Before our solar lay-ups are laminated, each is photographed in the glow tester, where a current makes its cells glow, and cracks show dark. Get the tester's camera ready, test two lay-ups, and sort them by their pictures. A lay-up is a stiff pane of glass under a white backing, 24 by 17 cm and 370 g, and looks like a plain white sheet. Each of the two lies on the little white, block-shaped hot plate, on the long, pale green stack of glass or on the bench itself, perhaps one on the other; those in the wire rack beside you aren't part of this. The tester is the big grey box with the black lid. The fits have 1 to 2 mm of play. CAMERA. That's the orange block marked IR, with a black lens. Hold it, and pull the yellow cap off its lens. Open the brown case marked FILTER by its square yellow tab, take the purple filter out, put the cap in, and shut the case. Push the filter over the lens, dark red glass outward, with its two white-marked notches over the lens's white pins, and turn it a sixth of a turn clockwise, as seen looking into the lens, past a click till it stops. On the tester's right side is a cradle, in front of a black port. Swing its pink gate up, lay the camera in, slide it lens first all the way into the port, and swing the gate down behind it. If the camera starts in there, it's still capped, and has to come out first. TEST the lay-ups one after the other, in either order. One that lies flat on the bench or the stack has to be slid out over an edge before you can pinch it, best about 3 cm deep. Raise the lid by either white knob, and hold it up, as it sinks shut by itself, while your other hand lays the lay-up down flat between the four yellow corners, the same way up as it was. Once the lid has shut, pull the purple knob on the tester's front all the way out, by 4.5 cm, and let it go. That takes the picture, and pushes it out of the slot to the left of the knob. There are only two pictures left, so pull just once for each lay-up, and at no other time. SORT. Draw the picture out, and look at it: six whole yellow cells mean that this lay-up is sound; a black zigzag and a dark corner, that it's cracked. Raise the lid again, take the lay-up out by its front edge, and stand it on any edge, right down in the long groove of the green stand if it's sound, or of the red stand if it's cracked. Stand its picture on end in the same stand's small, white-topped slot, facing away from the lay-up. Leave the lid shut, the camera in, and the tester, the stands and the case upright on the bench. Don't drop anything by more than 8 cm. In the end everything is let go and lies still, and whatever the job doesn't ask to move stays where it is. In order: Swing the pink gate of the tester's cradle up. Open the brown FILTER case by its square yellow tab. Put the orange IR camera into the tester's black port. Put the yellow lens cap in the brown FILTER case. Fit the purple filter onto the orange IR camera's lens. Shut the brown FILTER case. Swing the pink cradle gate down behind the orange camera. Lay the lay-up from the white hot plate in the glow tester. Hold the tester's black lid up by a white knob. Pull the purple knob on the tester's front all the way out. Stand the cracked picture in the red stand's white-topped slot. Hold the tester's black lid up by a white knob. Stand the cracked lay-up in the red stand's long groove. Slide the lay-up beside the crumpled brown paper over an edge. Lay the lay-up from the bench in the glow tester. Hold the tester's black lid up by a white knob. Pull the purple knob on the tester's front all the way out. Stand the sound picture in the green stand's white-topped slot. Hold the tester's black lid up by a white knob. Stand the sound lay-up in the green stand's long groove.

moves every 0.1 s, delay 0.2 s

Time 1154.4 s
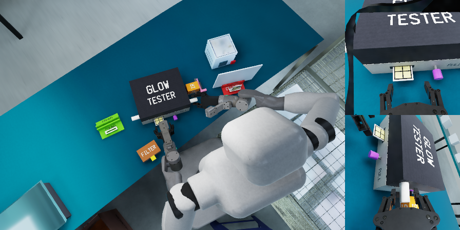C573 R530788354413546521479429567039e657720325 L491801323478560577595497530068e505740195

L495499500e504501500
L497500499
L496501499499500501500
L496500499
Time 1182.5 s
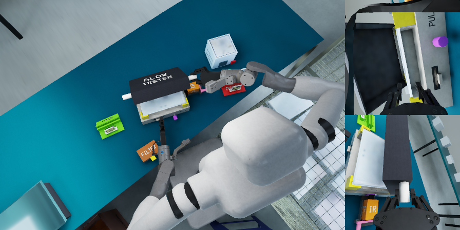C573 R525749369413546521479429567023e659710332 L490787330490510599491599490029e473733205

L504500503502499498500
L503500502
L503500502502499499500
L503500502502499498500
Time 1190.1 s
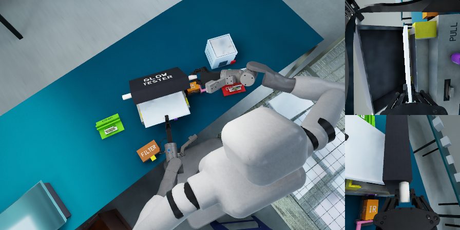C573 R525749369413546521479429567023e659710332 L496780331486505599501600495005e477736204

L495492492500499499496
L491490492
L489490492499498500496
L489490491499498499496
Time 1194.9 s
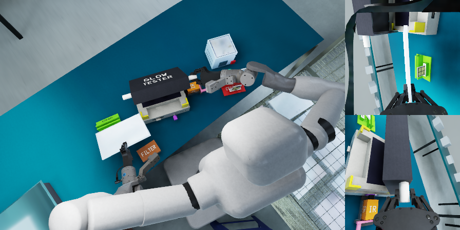C573 R525749369413546521479429567023e659710332 L450760294477552582525585453005e447649229

L487495508497500499496e510493476
L487498510494500497496e511494473
L484494513495499498496
L487493511497499499496
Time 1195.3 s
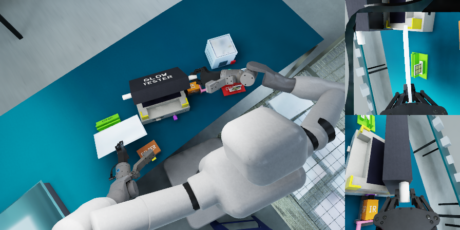C573 R525749369413546521479429567023e659710332 L446760295479561577529579445005e451643222

R502504497 L491495510498500500496e504503483
R503509493 L492496509498500499496e503506482
R504514490 L491496510499500499496
R504514489499499500500 L491497509498500499496
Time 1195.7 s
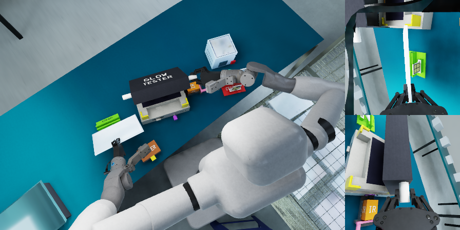C573 R525749369413545521479429567023e659710332 L443760297481567572531574440005e454642216

R504514490 L492497509497500499496
R505514490 L492497510498500499496e500511484
R505514490 L491497510498500499496e499515480
R504514491 L491496511499499499496
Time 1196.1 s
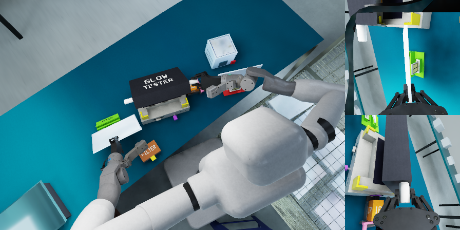C573 R526754365413545520479429567023e661710330 L441760300484572568533569435005e454644213

R504514492 L490496510498499500496
R504515492 L492497510498500499496
R504516492 L492497510498500499496e497514490
R503516492 L492498509497500499496e497517489
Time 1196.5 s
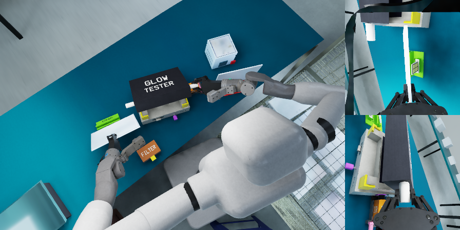C573 R527759362413545520479429567023e661711328 L439761302485576564535564432005e454648209

R503515492 L491496511498500499496
R503514492 L491496510498500499496
R502515493 L491497510498499499496
R502516494 L492498509498499499496
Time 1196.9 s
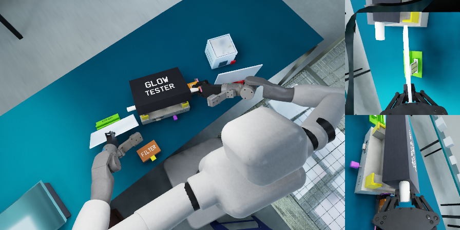C573 R529764359413545520479429567023e662712327 L437761304488580559536559428005e452653207

R502516495 L492498509498500499496e495517496
R502516495 L492498509497500499496e494519496
R502516495e498509494 L491497511498499498496
R502517495e498510493 L491496511498500499496
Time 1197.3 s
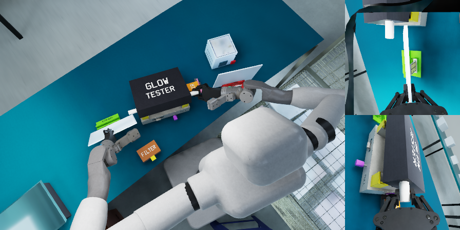C573 R529770357413545520479429567023e661714326 L435762306490583554538553424005e450658206

R502516495 L491497510498500499496
R501515496 L492498510497499499496
R501516496 L491498510497499499496
R501517496 L490496512498499499496
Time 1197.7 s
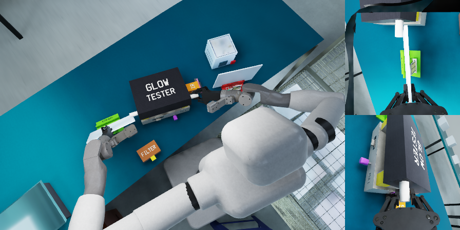C573 R530776356413545520479429567023e661717324 L434763308493587549539547421005e448664207

R502518497 L488494513499499499496
R502520496 L487493515499499499496
R503521495 L487493515499499500495
R503518494 L488492514501498500495
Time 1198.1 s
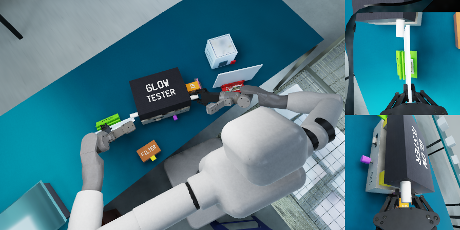C573 R529780356413544521480428566023e659719324 L433764310497591542540539417006e445673208

R503516494 L487492516499498499494
R503515495 L484492519497499498494
R503513495 L484493522497498497494
R503512496 L485491522499498498493
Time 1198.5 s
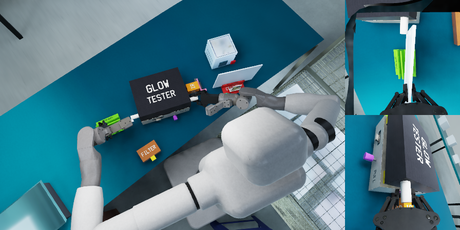C573 R529785356413544521480428567023e658721323 L430765311499594534540532414007e444686211

R503509496 L486491521499498498493
R503507496 L487492518498499498491
R503506495 L487493518498499498491e495503524
R503506496 L487493516499499499491e493488520
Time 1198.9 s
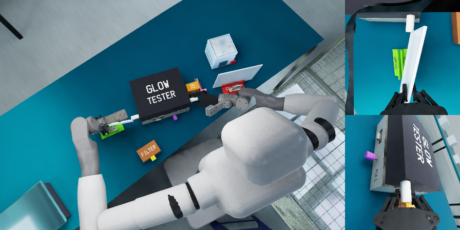C573 R529787356413544521480428567023e657722323 L427766316504596526542522412010e443701220

R502506496 L488493514499499500490
R502506496 L488493512500499500490
R502505496499500498516 L490494511500499500490
R502504496499500499516 L491494511499499500490
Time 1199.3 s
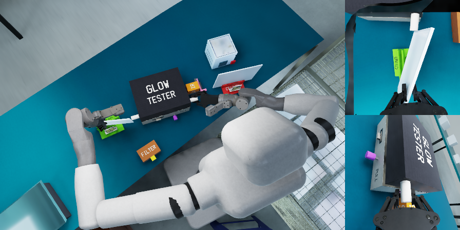C573 R529787355413544521480428567023e657722323 L424766319507598520542515411012e441700228

R500498501500500501511 L495498508498499499500
R500498502 L495498507498500499500
R500499502 L495499506498500499500
L495499506
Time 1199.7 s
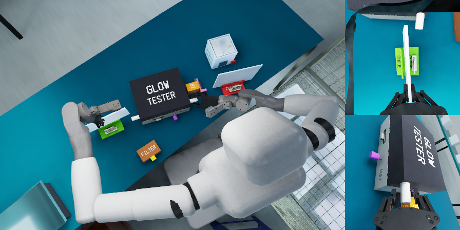C573 R530788354413545520478429568038e658722323 L422765322508598518543513411005e440696233

L495499505499500499496
L497499505e498490510
L496498505499499500496
L496498504499499500496
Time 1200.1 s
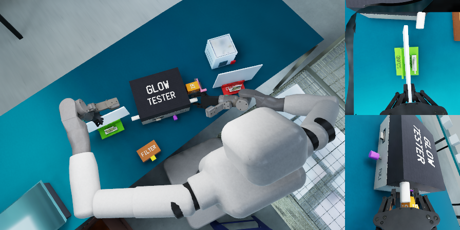C573 R530788354413545520479429568038e658722323 L421766323510598515543509410005e439693237

L497500504
L498500503499500499496
L498501503e499491507
L497500504
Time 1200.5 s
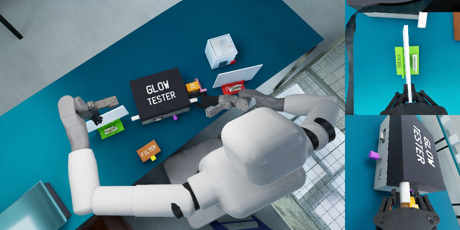C573 R530788354413545520479429568038e658722323 L420766324510599513544508411005e439692240

L496500503
L498501503
L498501504500500500496
L499502503e500491508
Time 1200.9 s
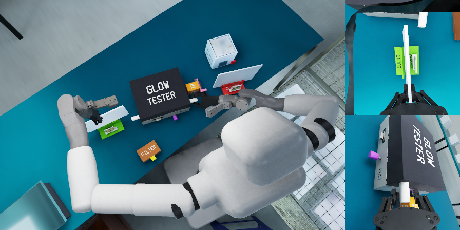C573 R530788354413545520479429568038e658722323 L419767325511599512544506410005e439689242

L499501503e499489506
L496498501
L498498502
L499498502
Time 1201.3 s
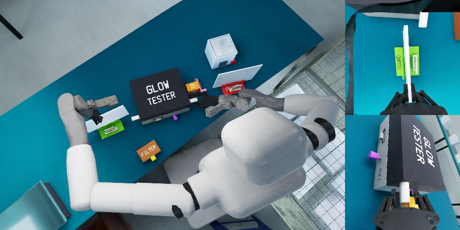C573 R530788354413545520479429568038e658722323 L419768325512599511544505410005e439687243

L499498502
L499499502
hold
hold
hold
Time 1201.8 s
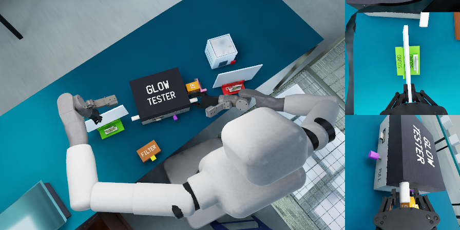C573 R530788354413545520479429568038e658722323 L419767325511599512544506410005e439687243

hold
L500501500499500499496
L499502500
L498502499
L499502499
L500503499e500492503
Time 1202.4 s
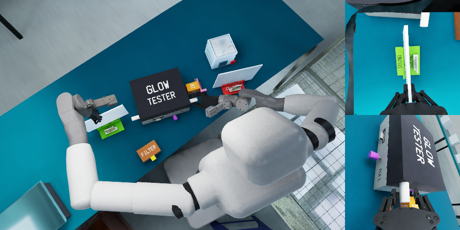C573 R530788354413545520479429568038e658722323 L418767326512599512544505410005e439687244

L500504499e500491504
L498503499
L499503499
L500503499
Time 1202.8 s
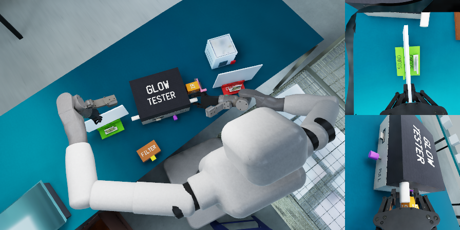C573 R530788354413545520479429568038e658722323 L418769326512599512544505410005e439685245

L500504499
L500504499e500494504
L501504499e500492505
L499503498
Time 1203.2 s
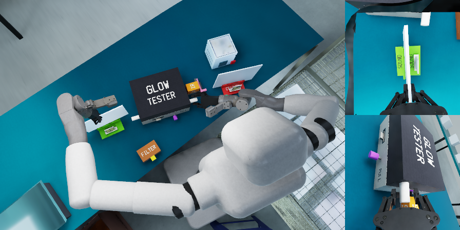C573 R530788354413545520479429568038e658722323 L418770326512599512544505410005e439685245

L499503499
L500504499
L500504499
L500504499
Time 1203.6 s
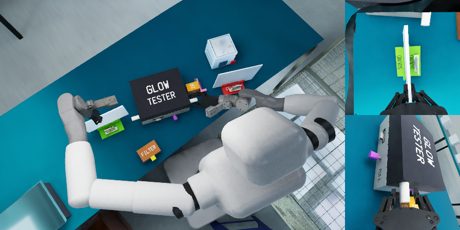C573 R530788354413545520479429568038e658722323 L418770326512599512544505410005e439683246

L500504499e501494505
L500504499e501493505
L498503499
L499503499
